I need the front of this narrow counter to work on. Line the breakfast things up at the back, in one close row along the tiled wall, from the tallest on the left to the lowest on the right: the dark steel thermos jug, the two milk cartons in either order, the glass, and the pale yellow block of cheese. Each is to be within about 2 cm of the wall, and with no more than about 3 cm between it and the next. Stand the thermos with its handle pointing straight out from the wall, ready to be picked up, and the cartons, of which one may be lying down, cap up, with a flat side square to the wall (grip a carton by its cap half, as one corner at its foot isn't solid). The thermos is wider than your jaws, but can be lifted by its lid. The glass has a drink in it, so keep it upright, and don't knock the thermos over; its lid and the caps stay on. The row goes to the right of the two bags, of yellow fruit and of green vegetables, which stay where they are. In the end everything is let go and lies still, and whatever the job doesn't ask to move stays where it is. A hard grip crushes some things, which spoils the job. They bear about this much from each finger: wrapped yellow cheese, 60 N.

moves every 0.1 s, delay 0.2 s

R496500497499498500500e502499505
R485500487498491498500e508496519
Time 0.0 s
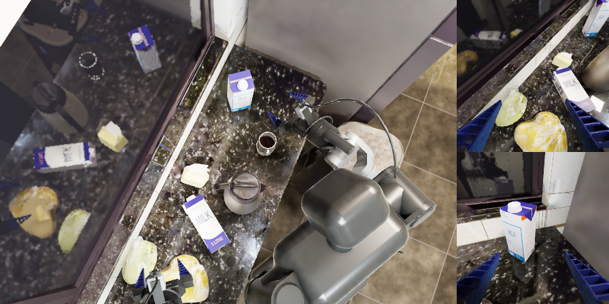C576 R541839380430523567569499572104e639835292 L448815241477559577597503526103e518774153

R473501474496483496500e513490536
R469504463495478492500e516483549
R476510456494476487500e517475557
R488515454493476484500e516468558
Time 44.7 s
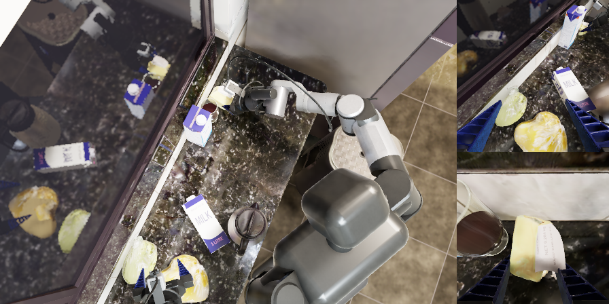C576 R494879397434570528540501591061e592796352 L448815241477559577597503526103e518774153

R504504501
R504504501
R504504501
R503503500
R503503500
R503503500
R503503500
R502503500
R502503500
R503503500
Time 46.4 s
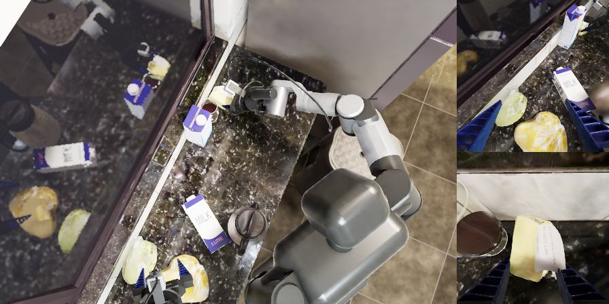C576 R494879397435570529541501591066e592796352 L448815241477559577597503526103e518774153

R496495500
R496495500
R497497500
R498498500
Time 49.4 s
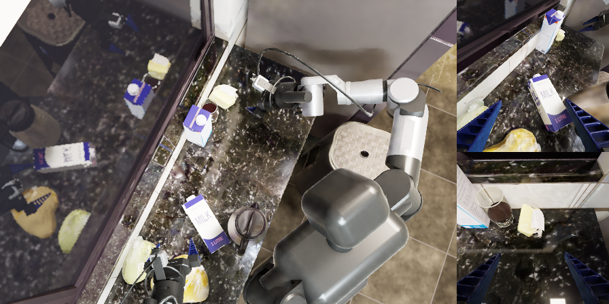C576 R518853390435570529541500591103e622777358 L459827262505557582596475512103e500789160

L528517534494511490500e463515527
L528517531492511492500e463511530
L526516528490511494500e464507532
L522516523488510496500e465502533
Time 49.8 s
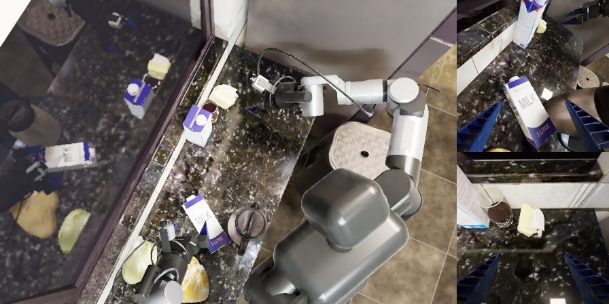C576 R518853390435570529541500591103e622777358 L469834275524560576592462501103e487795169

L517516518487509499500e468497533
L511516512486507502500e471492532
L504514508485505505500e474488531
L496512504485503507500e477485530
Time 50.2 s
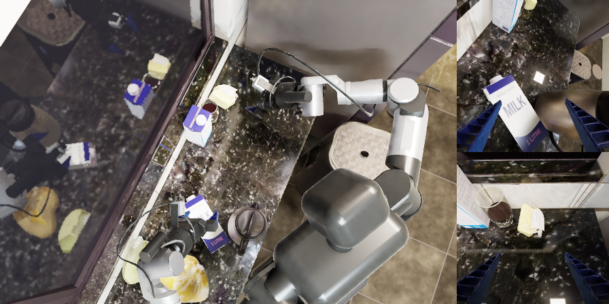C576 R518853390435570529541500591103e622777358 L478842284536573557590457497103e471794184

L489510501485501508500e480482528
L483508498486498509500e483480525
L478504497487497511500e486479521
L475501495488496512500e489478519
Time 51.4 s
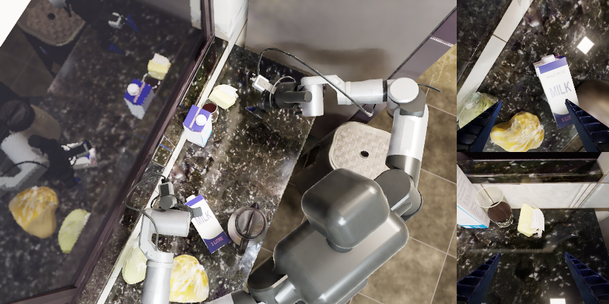C576 R518853390435570529541500591103e622777358 L456844280499598520597496524103e457774204

hold
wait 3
L501503500499499499500e499502503
L506510502496497495500e498508511
L513519503493493490500e496514521
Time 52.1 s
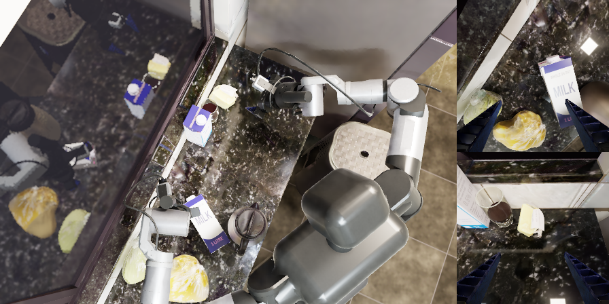C576 R518853390435570529541500591103e622777358 L455844279497598519597498526103e457774206

L519526504489491487500e496517530
L524528504485491486500e497518540
L527526504482492487500e499516547
L526523502479493491500e503511551
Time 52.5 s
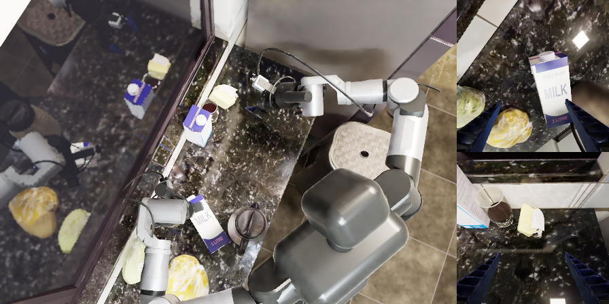C576 R518853390435570529541500591103e622777358 L461853280511599506592487536103e456779215

L522517501479494495500e506506552
L516510501480495498500e509502548
L510504500482496501500e511499542
L505500501487498503500e510497532
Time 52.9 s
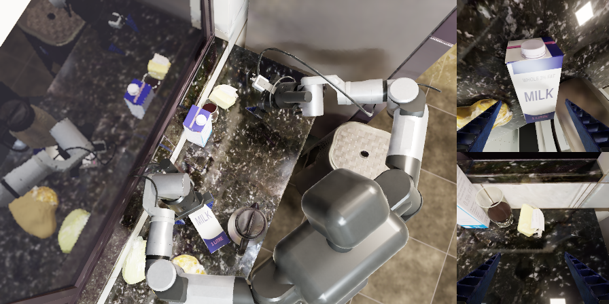C576 R518853390435570529541500591103e622777358 L472862281524595479586489549103e457783235

L501498501492499503500e506497518
L500499500497499501500e503498507
hold
hold
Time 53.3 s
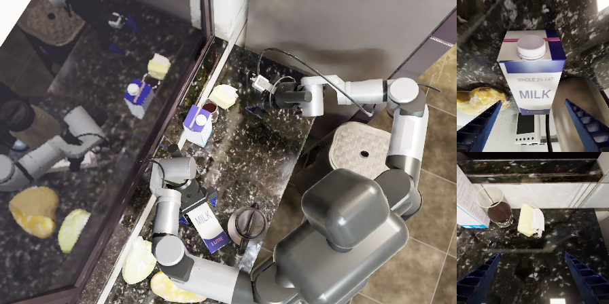C576 R518853390435570529541500591103e622777358 L474862281522591464585500553103e461783247

hold
hold
L502505500
L502511499
L501511498
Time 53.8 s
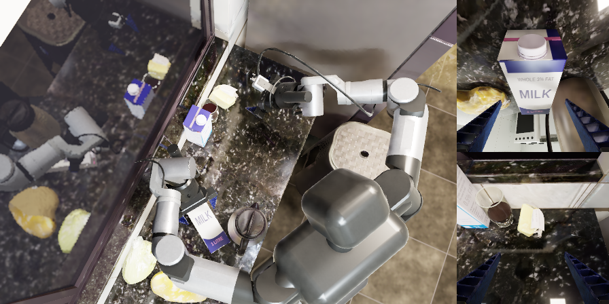C576 R518853390435570529541500591103e622777358 L474862281522591464585500553103e461783247

L501512497
L501514498e501497503
L502515497e501496504
L499509498
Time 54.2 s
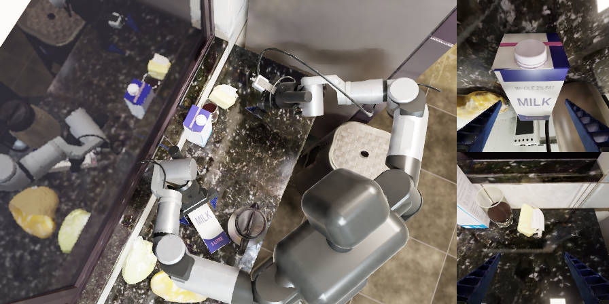C576 R518853390435570529541500591103e622777358 L475868281523591464585499553103e461784248

L501509498
L501512498
L501511497
L501509498
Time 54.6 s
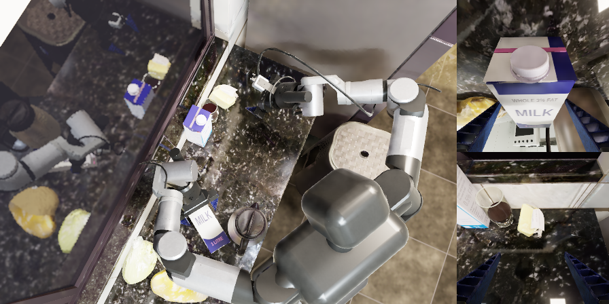C576 R518853390435570529541500591103e622777358 L475871280522591465585500553103e461784249

L501509499
L500508498
L500507498e501498502
L500504498500500500460e500497502
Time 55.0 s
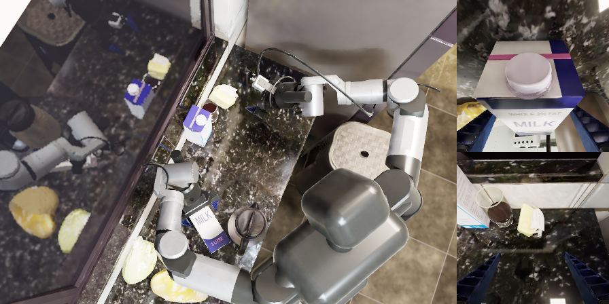C576 R518853390435570529541500591103e622777358 L475875280523591464585500553103e462786249

L499501500500500500460
L500500500500500500460
L500500500500500500460
L500500500500500500460
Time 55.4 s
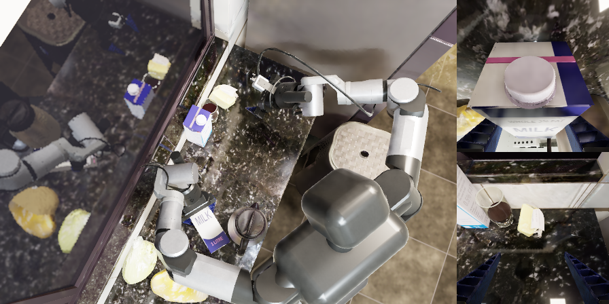C576 R518853390435570529541500591103e622777358 L475876280523591464585500553077e462786250

L500500500500500500460
L500494500
L499488501
L499487501
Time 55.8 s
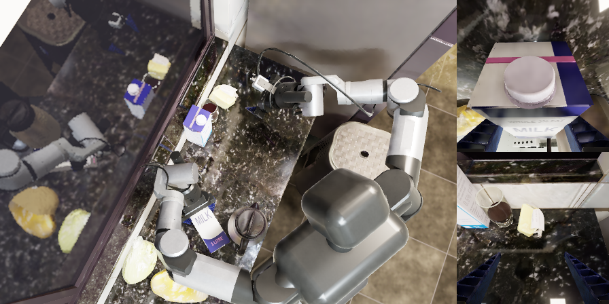C576 R518853390435570529541500591103e622777358 L475876279523591464585500553075e462785249

L499486502
L498484502
L497483504
L498487503
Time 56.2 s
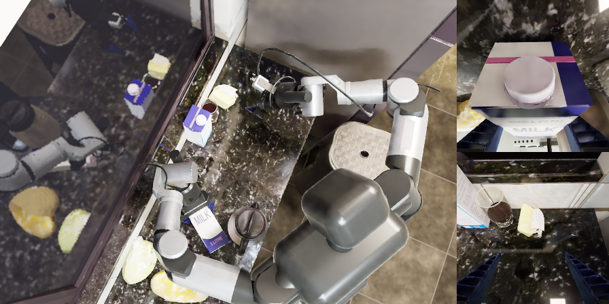C576 R518853390435570529541500591103e622777358 L474871280522591464584500553075e461783249

L500492502
L500496500e500493502
L500497500e500494502
L499498500
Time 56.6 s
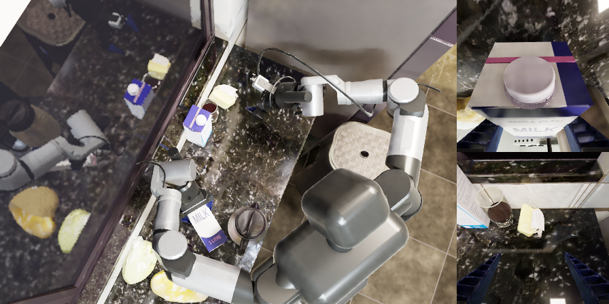C576 R518853390435570529541500591103e622777358 L474868281523591464584500554075e461781249

L500498500
L500498500
hold
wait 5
L499499501500500501490e500499501
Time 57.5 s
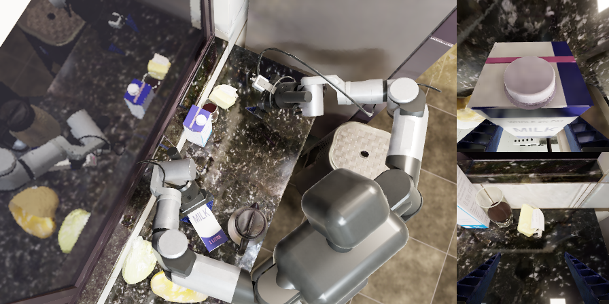C576 R518853390435570529541500591103e622777358 L474868281523591464584500554075e461780250

L498498502499501505490e501497503
L495496503499502509490e501494504
L495493506500503513490e502490505
L492490509502503517490e502487507
L491487513503504519490e503485508
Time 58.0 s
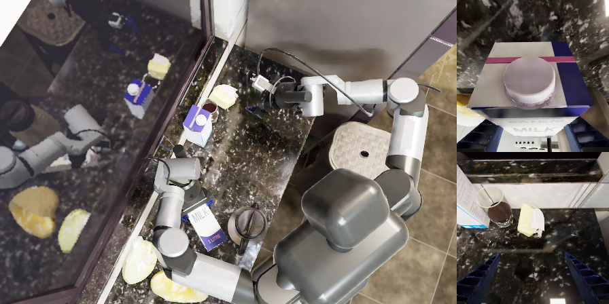C576 R518853390435570529541500591103e622777358 L472866282513592463585509553075e462778251

L490485517506504521490e504484509
L490482521509504522490e505482508
L491479524511504522490e505481508
L493477527514504522490e506481509
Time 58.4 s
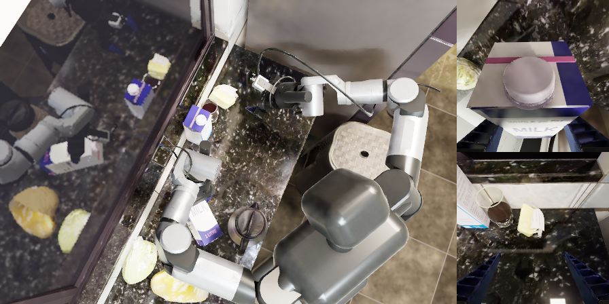C576 R518853390435570529541500591103e622777358 L468859288480594471579533551075e463771254

L497475528516504520490e506481507
L500474529518505518490e506481506
L503473529519505515490e507481505
L506475526518505512490e506483504
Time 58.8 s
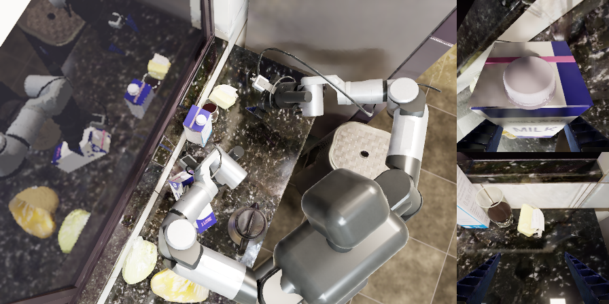C576 R518853390435570529541500591103e622777358 L465851298454588490570543557075e465764257

L508477523516505509490e506486504
L509481519513504506490e505488503
L507485515511503505490e504491502
L503491510507503503490e502495501
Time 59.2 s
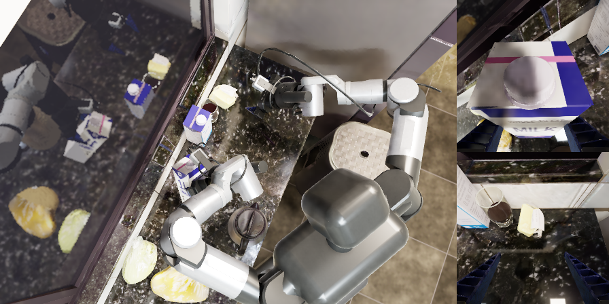C576 R518853390435570529541500591103e622777358 L469840309440579516567538564075e468757259

L501496505502502501490e501498500
L500498503
L500499503
L500499504
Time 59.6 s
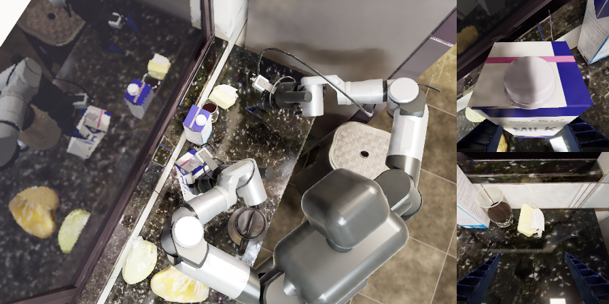C576 R518853390435570529541500591103e622777358 L470838310439576521567536565075e468755259

L500498504
L499498503
L499499503
L500499502
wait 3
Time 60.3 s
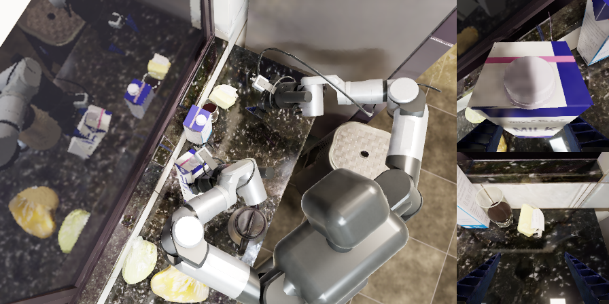C576 R518853390435570529541500591103e622777358 L469838311439576521567536565075e469755259

hold
L499501502501499501490e501502502
L496505507504496502490e503506507
L491510513508493504490e505512512
L488514517511490506490e508517517
L488516520514489507490e511521520
L488517522516490508490e513524520
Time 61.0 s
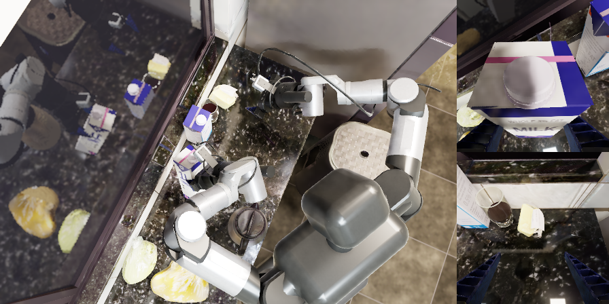C576 R518853390435570529541500591103e622777358 L467840316434571525561532573075e470759263

L490516522517490508490e514525520
L493514522518492507490e515525518
L496512521518494506490e515523515
L498510517516496505490e514521512
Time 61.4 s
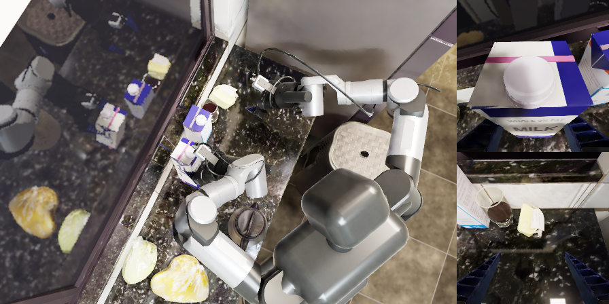C576 R518853390435570529541500591103e622777358 L464846327423556531547516587075e476768271

L500507513512498504490e511516509
L499503506507498503490e507510505
L497501501502498502490e502505502
L497500498
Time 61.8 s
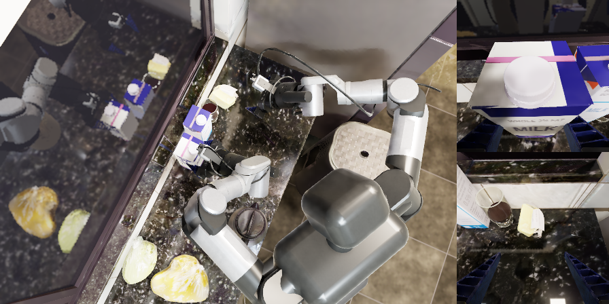C576 R518853390435570529541500591103e622777358 L465849335419544539543499590075e481775276

L498500498
L499500498
L499500498
hold
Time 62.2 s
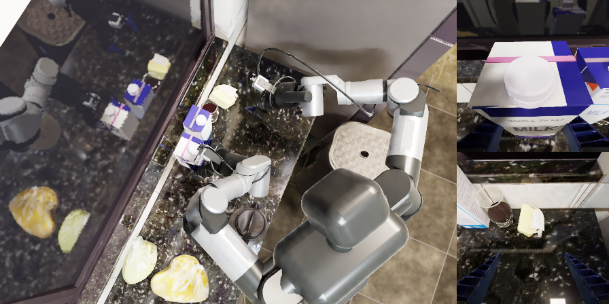C576 R518853390435570529541500591103e622777358 L464849335418543538542499591075e482776277

hold
hold
L497502503
L494504506
L494508505500501499490
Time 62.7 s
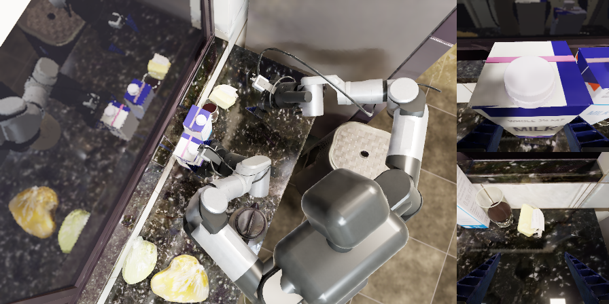C576 R518853390435570529541500591103e622777358 L464850335418543538541499591075e482777277

L496510504
L497509502e497514496
L498507501e497515495
L498506499
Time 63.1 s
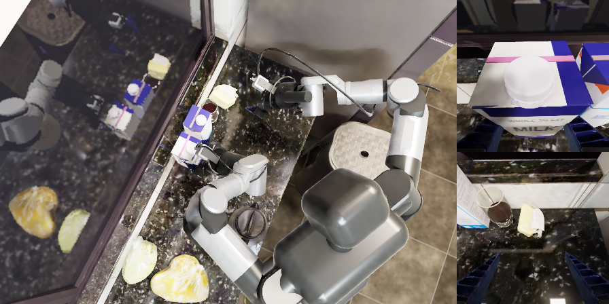C576 R518853390435570529541500591103e622777358 L462853337419543539543499590075e482779276

L498503500
L499502501499500500514
L500502501499500500512
L501502500500500499509
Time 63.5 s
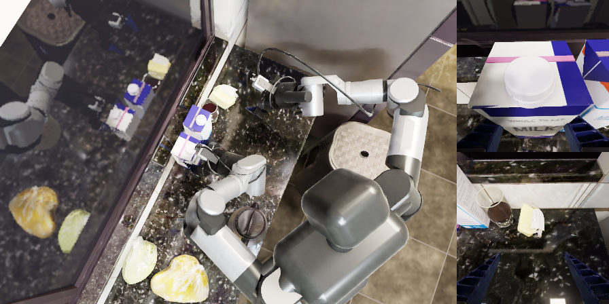C576 R518853390435570529541500591103e622777358 L462854337418543538542499591076e481782275

L502504499
L502504499
L501503499
L505498497
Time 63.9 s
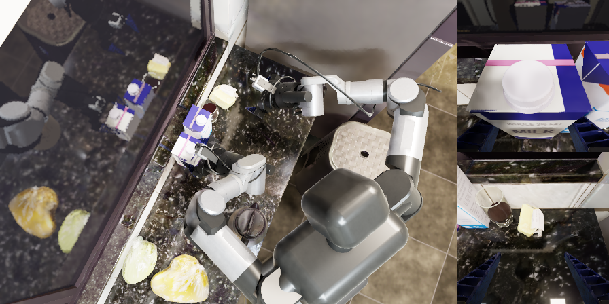C576 R518853390435570529541500591103e622777358 L461854337418543538542499591085e481782275

L508494495
L507492497
L506490498
L506487498e498496499
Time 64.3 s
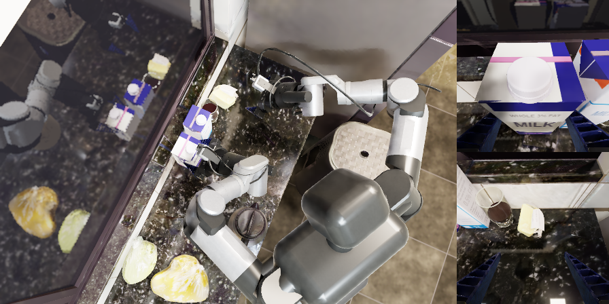C576 R518853390435570529541500591103e622777358 L463853336418543538542499591085e481781275

L506486498e498495499
L506488497
L506487497
L506486498
